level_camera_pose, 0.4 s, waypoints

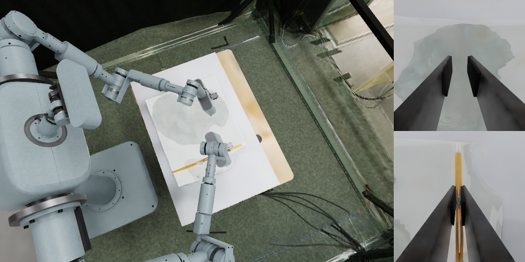R 140 1141 233, 38 91 16, 38 1 -93, 7. L 65 1115 459, 28 95 11, 37 0 -93, 25. Camera 1168, -1 96 28, 100 1 0
R535785308538591516538501407007 L516779365528595511537500407025

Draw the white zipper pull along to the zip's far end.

R549785314539590517537501407000 L516779365528595511537500407024
